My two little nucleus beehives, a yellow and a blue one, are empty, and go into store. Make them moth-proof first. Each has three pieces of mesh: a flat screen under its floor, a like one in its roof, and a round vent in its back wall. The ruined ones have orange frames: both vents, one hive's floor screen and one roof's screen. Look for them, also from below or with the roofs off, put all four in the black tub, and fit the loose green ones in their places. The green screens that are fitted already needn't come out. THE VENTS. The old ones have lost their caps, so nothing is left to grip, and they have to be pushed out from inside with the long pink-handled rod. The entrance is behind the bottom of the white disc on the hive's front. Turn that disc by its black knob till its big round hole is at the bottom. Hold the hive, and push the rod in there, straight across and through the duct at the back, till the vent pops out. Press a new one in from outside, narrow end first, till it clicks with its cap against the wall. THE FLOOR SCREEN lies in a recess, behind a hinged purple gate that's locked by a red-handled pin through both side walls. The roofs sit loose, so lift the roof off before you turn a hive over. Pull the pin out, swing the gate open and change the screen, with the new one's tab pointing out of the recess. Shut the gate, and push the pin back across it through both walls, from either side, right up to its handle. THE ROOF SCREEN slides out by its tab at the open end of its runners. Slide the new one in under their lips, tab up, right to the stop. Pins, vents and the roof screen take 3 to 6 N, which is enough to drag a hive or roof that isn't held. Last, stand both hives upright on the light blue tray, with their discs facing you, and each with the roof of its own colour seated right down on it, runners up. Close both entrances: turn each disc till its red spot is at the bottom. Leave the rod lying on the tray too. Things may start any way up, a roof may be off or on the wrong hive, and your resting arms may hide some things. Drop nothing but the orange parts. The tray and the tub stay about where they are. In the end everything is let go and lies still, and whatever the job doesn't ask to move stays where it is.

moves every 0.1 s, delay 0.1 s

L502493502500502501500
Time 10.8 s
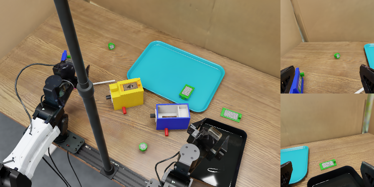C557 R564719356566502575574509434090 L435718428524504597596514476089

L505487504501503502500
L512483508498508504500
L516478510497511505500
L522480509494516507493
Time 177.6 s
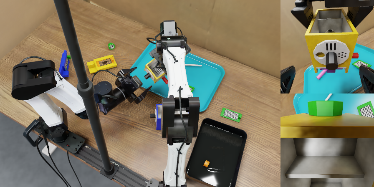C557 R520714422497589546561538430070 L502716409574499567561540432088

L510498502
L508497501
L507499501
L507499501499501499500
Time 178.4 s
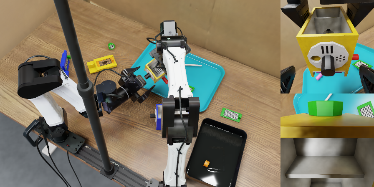C557 R520714422497589546561538430070 L505717410574501567561540432088

L503497499
L503497499
L503498499
L502499499
hold
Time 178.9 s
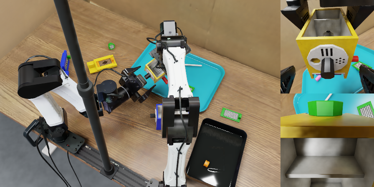C557 R520714422497589546561538430070 L506717410575500567561540432088

hold
hold
L501499501
L503499503
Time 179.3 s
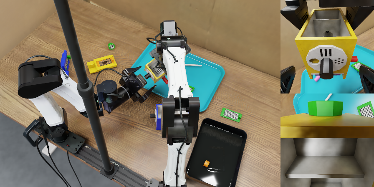C557 R520714422497589546561538430070 L506717410575500566561539431088

L506499506
L509500508
L511500509
L512499510
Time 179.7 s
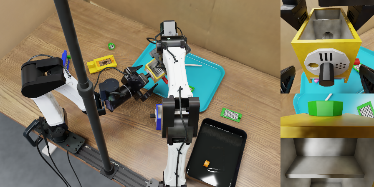C557 R520714422498589546561538430070 L508717413575501567561539431088

L508498506
L507499506
L507499505
L507500506
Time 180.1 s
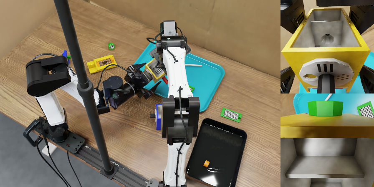C557 R520714422498589546561538430070 L511717415575500567561539431088

L505500504
L504500504
L505500505
L505499505
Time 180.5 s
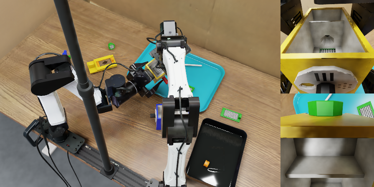C557 R520714422498589546561538430070 L513717417575500566561539431088

L505499504
L504499503
L503500502
L501502502
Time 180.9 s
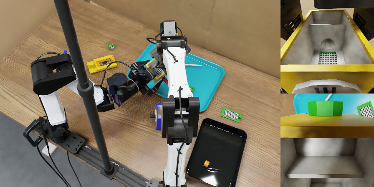C557 R520714422498589546561538430070 L514716418575499566561538431088

L500502501
L500502501
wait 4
L500501500500500500460
L500500500500500500460
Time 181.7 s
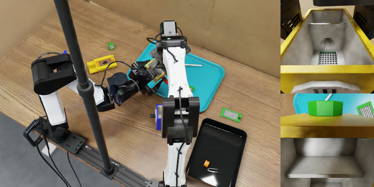C557 R520714422497589546561538430070 L515716418575500566561539431069

L500500500500500500460
L499500501500499500460
L499500501500499500460
hold
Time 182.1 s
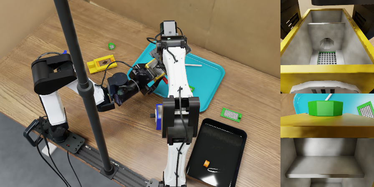C557 R520714422497589546561538430070 L515716418575500566561539431070

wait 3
R500500500500500500521
R500500500500500500521
R500501500500500500517
R499504498 L499492500
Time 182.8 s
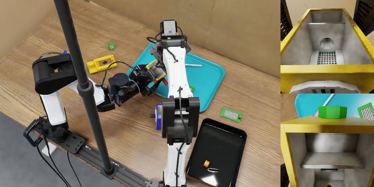C557 R520713422498588547561538430089 L515719418575503566559540430070

R499505498 L499490499502500497490
R499504498 L499490499502500497490
R499504498 L499491499
R499504498 L499494499
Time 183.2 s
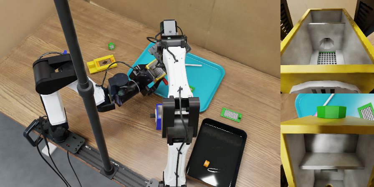C557 R520713422498588547561538430089 L515718418575502566560539431070

R499504498 L499494499
R499504498 L499495499
R500504498 L499495499
R499504498 L499496499
R499495497501500500500 L500498499
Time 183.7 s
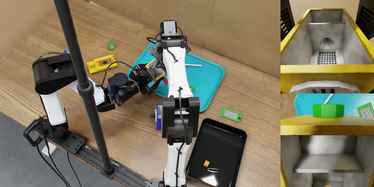C557 R520714422498589546561538430089 L515717418575501566561539431070

R500486495503500500500
R500480493503500500500
R500476490503500500500
R500472487
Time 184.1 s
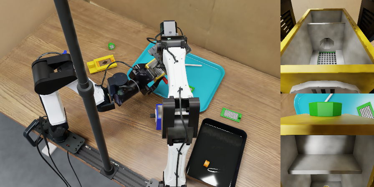C557 R520713420498589545561537430089 L515717418575500566561539431070

R500468488502500500500
R500465489
R500462492504500500500
R500466493504500500500 L499504504498497500490
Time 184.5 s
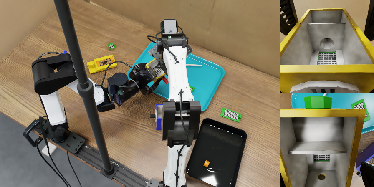C557 R520709416498591542561535429089 L515717418575500566561539431070

R500469496505500500500 L497507509496494499490
R500476498505500500500 L499516514493491498490
R500480498504500500500 L503525518489489498490
R500481498504500500500 L505536525484486497490
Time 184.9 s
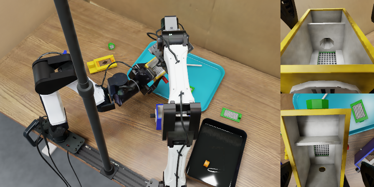C557 R520705415498591542561535429090 L515719420572502569564537433070

R500482499504500500500 L506540529482483496490
R500482500505500500500 L507540530481483494490
R500482500505500500500 L506539532481482493490
R500484499504500500500 L505539532481482493490
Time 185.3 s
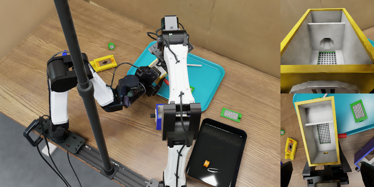C557 R520704415498590544561536429090 L517731427561514578574526438070

R500488499 L506538531481482492490
R500495499 L504527523486487493490
L505524519489489492490
R500502500 L506523517491491493490
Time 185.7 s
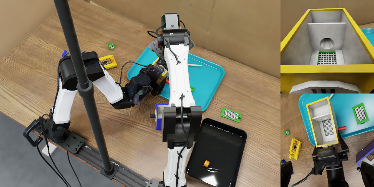C557 R520700415498589546561538430090 L519740433552523582582513445070

R500502500 L507527516491492495490
R500502500 L503524513493493497490
R500502500 L503520512495494496490
R500502500 L505516512496494495490
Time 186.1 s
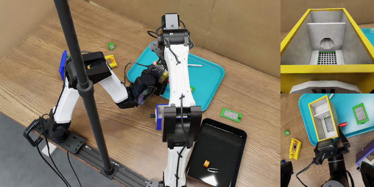C557 R520700415498589546561538430090 L521745435550527583585507447070

R500502500 L506515512497495495490
R501502500 L504514512498495496490
L501515510498495498490
L500516509498496500490
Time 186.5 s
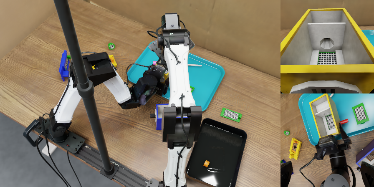C557 R520700415498589546561538430090 L523747437549526583586501449070

L499517508498496501490
L499516508498496501490
L499513508499496501490
L499511508499497500490
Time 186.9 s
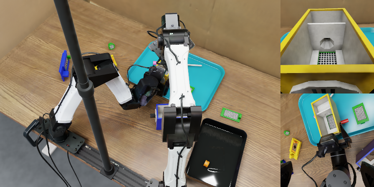C557 R520700415498589546561538430090 L523750437549527583586502449070

L498510507499497500490
L498509507499497500490
L498510507499497501490
L498510507499497501490
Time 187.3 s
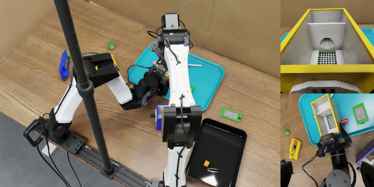C557 R520700415498589546561538430090 L524750437549527583586501449070

L498508506499497501490
L498505503
L499501502
hold
